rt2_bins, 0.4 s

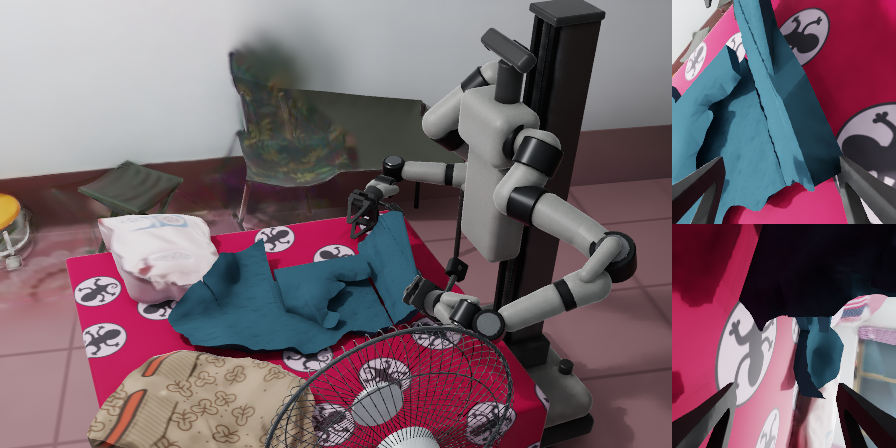R 281 -207 56, 73 61 -31, 24 20 95, 63. L 268 185 111, 0 -85 -53, -71 37 -59, 70. Camera 928 1435 1275, -28 -78 -56, -94 34 0

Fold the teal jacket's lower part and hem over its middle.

0 128 128 128 128 128 128 76 128 128 128 128 128 128 58
